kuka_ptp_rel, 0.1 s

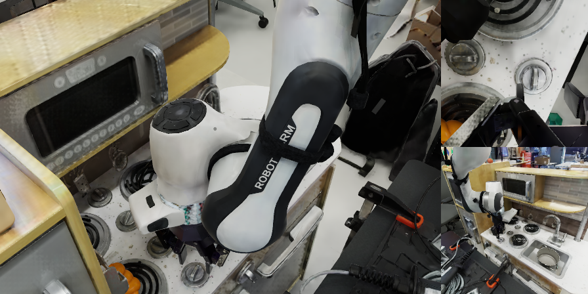R joints -2 52 12 -113 -32 160 -74, 538 132 120, -2 -1 -100, -94 -34 3, 50. Camera 241 400 804, 47 -53 -70, -75 -67 0

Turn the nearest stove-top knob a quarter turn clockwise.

PTP_REL {A1 0.05, A2 0.52, A3 -0.04, A4 0.45, A5 0.13, A6 -0.07, A7 0.07}
GRIP(50.5)
